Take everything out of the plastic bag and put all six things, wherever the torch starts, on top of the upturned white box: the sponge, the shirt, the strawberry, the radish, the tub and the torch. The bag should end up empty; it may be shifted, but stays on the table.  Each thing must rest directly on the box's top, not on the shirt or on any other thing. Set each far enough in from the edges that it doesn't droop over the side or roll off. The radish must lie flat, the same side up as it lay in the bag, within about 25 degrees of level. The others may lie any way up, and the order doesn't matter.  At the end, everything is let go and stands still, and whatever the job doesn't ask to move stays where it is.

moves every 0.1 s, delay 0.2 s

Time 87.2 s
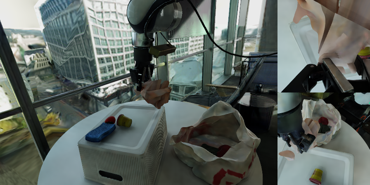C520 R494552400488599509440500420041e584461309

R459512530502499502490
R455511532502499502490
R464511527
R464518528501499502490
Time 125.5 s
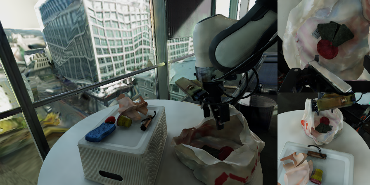C520 R559581365512599501493500600077e611447288

R517517502501516501507
R513515503500513501500
R508515506500512501500
R504515508500511501500
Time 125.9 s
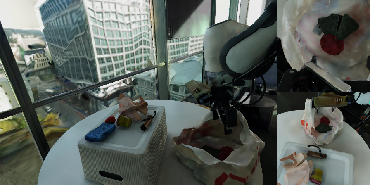C520 R566586363511599499507500600085e613447288

R501515508500510500500
R500514508500509500500
R499513508500509500500
R499513508500509501500
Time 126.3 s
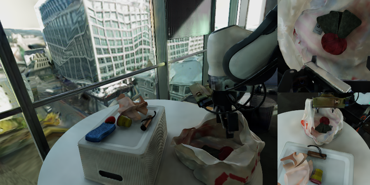C520 R568589363511599499515500599085e612447289

R499513508499508501500
R500511508499507501500
R500507509500506501500
R500505510500505500500
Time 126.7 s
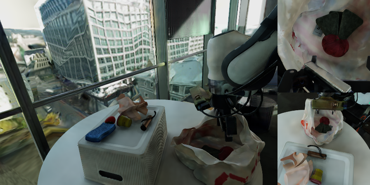C520 R568592362510599498520500598085e609448291

R499503509500504500500
R499502509500504500500
R499502509500503501500
R499501509
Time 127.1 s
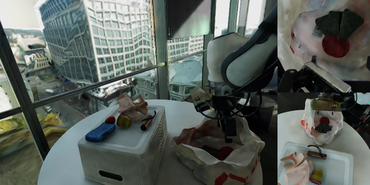C520 R568594362510599498522500597085e608448291

R498501508
R497500505
R497500503
R498500500
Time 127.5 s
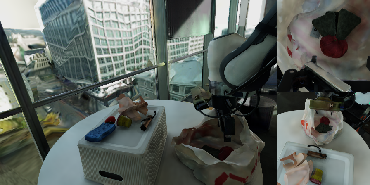C520 R568594364509600498526500597085e608448292

hold
hold
hold
hold
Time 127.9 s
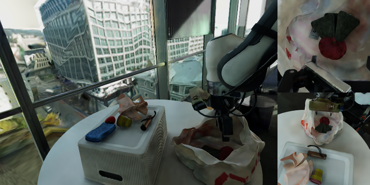C520 R567594365510599498525500597085e606448293

hold
hold
hold
hold
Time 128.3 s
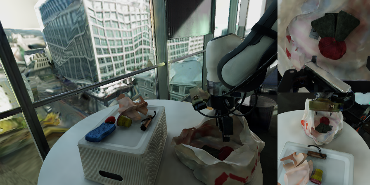C520 R567594365510600498524500597085e606449293

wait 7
R501513498500504500500
R501527498500508500500
R502541498500510499500
R502550501501510499500
R502545503502508498500
R501542504502505498500
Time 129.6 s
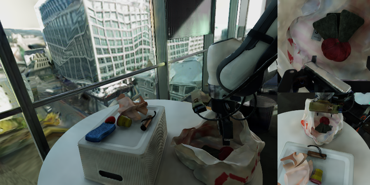C520 R568599363508600495531502595085e603450295

R500536504502502498500
R499531505
R499524506
R499521507
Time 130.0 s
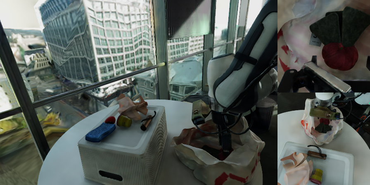C520 R569609362509599495536501593085e595453301

R499519508
R500518508
R500518507
R500518507
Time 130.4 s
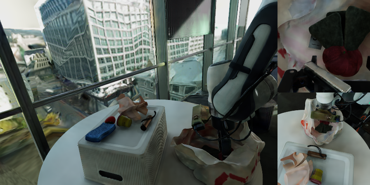C520 R569614362510599495536501593085e591455303

R499519506
R499517507
R498514507
R498511507
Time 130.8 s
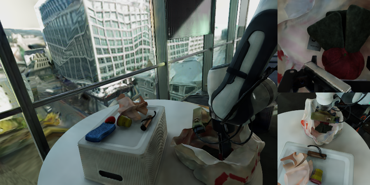C520 R570616362510599495537501593085e589456305

R498509506
R498508506
R498508506501500501460
R498508505501500500460
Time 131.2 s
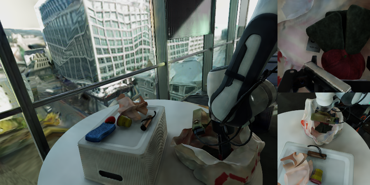C520 R570618362510599495536501593085e588457306

R499506503500500500460
R499504502500500500460
R500504501500500500460
R501504500500500500460
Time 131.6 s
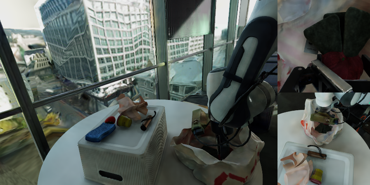C520 R569619364509599496536500593069e587458307

R501504500500500499460
R501504500
R501504500
R501504500
R501504500
R501504500
R501504500
R501504500
R501504500
R501504500
R501504500
R501504500
R501504500
R500490500
R498476501
R493453501500502499490
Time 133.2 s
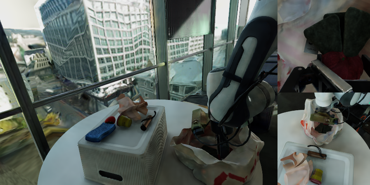C520 R569619364509600496536500593069e588458307

R489433498500505499490
R480419495499514500490
R475413491499521501490
R473414489499525501490
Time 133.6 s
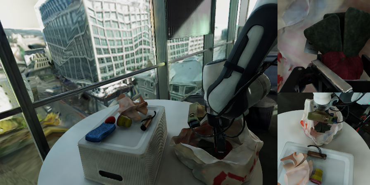C520 R566610367510599497538499592069e592455303

R473417489500527500490
R479428490498523501490
R489450492500518498490e509492464
R491453494500519498490e487496456
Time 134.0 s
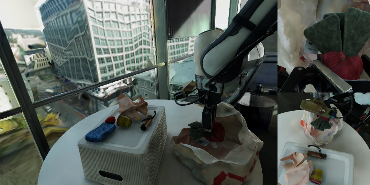C520 R556588366505600494556502583069e604449293

R496466494500516497490e483497462
R499474493500513496490e483498467
R502479493500511496490e484499471
R505484493500509495490e487499476
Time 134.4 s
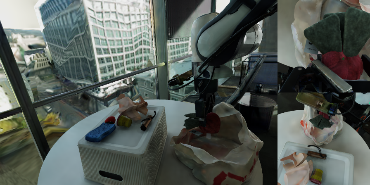C520 R552579366503600493564503577069e606448287

R508489493500507495490
R510491494500505495490
R510492495500504496490
R509492495500504496490
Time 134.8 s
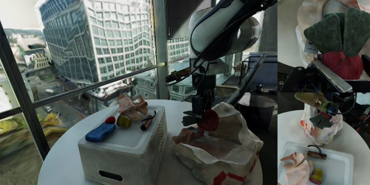C520 R550576365503600493568503573069e603447284

R508492495500504497490
R506493496501503497490
R504494498
R503497498
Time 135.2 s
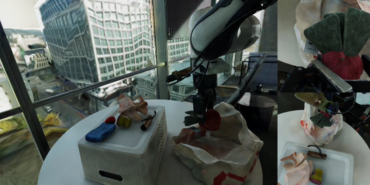C520 R551575365505600492570502572069e602447282

R502500499
R502502499
R501503499
R501503499
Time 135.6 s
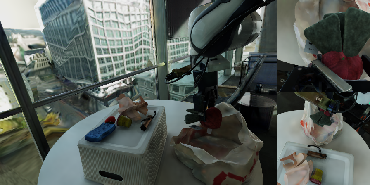C520 R552573364506600493571500571069e602447280

R500503500
R500502501
hold
R499501502
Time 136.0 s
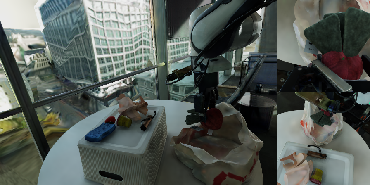C520 R553574364506600493571501571069e602447280

R499501502
R499501502
R499501502
R499501502
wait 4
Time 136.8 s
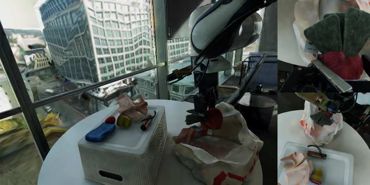C520 R552574364506600493571500571069e602447280

hold
R500501500499489501490
R500501500498478502490
R500501500497462503490
R500500500497451503490
R500500500496440504490
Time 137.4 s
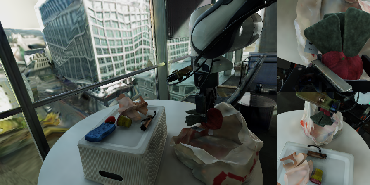C520 R552574364506600493561502579069e602447280

R499500499495433505490
R500500499495429505490
R500500499495427505490
R500500499495426505490
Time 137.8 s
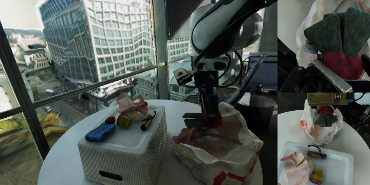C520 R552574364506600493506506600069e602447280

R500501499495426505490
R501501499495430505490
R501501499495433504490
R501501499496441503490
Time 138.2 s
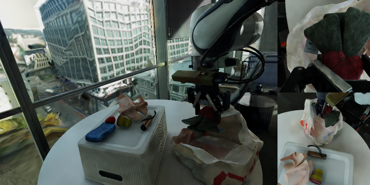C520 R552574364506600493436509576069e603447281

R501500499496447503490
R490493499498457501490
R479487498500465500490
R467480498501470500490
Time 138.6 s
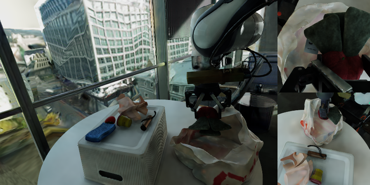C520 R552574364505600493404507527069e604447281

R461475498501471499490
R471480499500478499490
R470481499500478498490
R468482499500477498490
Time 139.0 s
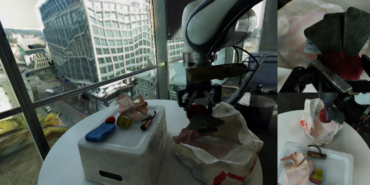C520 R542570364504600497400504498069e603447281

R474486499499481497490
R469487499499480498490
R465487499500477498490
R472490500499481497490
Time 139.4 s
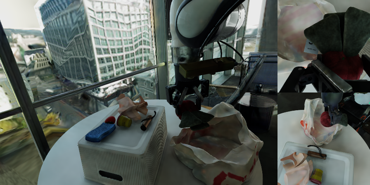C520 R533565363504600501402504478069e602447282

R467492499499480497490
R463493500500477497490
R471495501499481498490
R467496500500480498490
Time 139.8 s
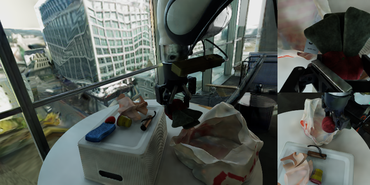C520 R523563363503600503409504460069e601448285

R463498501500478498490
R470498501500482497490
R465499501500480498490
R462500502501477498490
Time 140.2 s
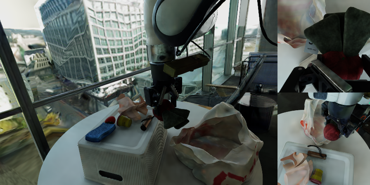C520 R513562362502600506418505443069e599449290

R469500503500482498490
R465501502500480498490
R461501503501478498490
R469500503501482497490
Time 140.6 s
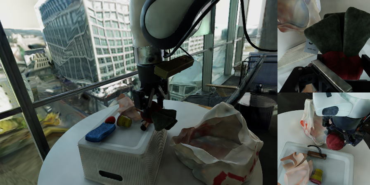C520 R503562361500600507430505428069e597451297

R465501502501480498490
R462501503501478497490
R470501503501482497490e482514519
R465503503501481497490e478517521
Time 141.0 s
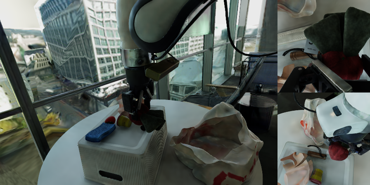C520 R492562361498600509446506416069e593454303

R462505504502478497490
R471505506502482497490
R474516507502480497490
R478524508503479496490
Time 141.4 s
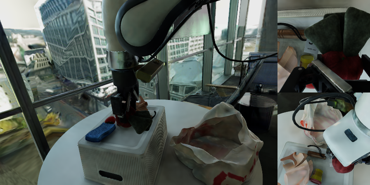C520 R481563359494599510463507407069e589458308

R484523509503482496490
R488526508502485497490
R492526509502488498490
R496525509503490499490
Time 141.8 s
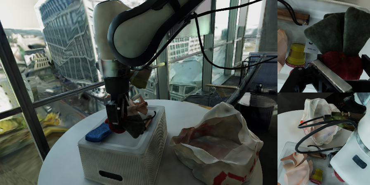C520 R475568359494599510481508402069e585462313

R497521509503492499490
R499518508503494499490
R500516506503496498490
R501515506503497498490
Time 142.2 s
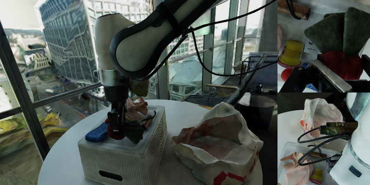C520 R473574359492599509489508401069e584465317

R502514506503498498490
R502514506503498498490
R502514506503498498490
R503513506503499498490
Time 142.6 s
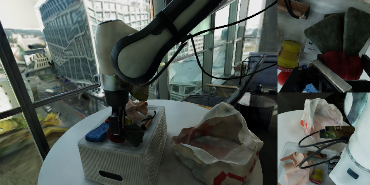C520 R473578359492599509491508401069e583467318

R503510505503499498516
R503507505503499498516
R503506505504499498516
R503505505504499498510
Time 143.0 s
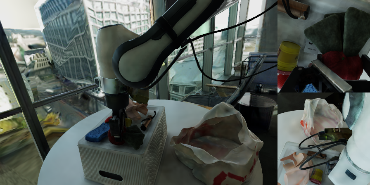C520 R473580360492599508491508401072e582468319

R503505505503499498500
R503504504
R502502503
R501501502
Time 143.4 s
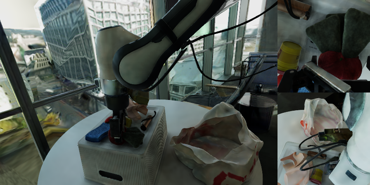C520 R473581360493599510492509401085e582468319

hold
hold
hold
hold
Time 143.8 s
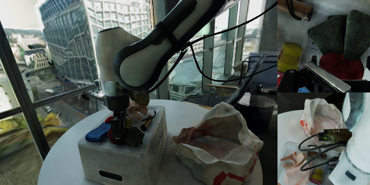C520 R474581361494599511493510401085e581468318

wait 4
R501486499
R502473497
R505453493
R510437487
R524431478
R536432471
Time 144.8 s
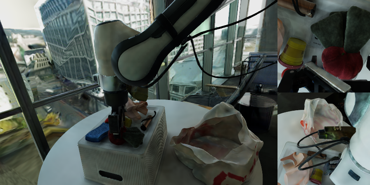C520 R472575361492599513491512401085e583465316

R542445469498498498500
R545459469499498497500
R537478476499498496500
R528491483498498496500
